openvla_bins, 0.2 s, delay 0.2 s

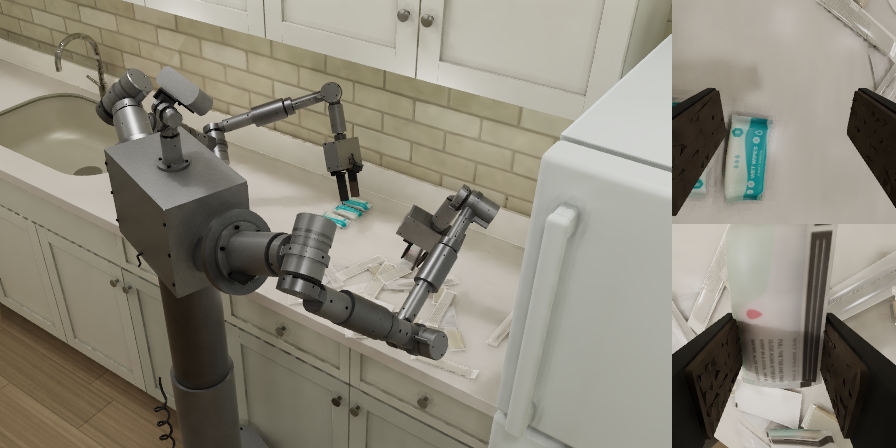R 199 86 1934, -29 51 81, 87 50 -1, 36. L 40 -86 2171, 16 98 13, -44 19 -88, 63. Camera 1275, 0 -83 -56

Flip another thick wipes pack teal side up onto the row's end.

124 111 132 150 120 142 106 137 121 115 102 125 116 207
